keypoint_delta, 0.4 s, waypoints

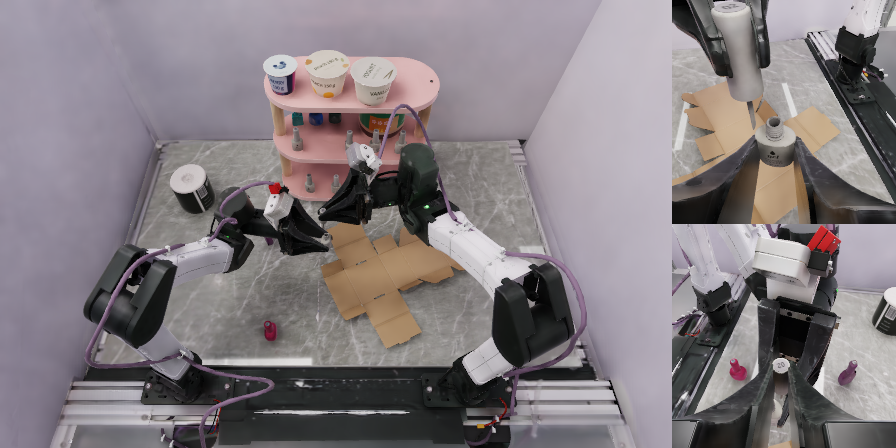R -26 655 454, -99 0 -17, -17 0 99, 13. L -27 741 441, 98 -4 -19, -19 -2 -98, 27. Camera 966, 0 84 54, 100 0 0

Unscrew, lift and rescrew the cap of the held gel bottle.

R503493493498500511502500486 L500500500505501527495500473
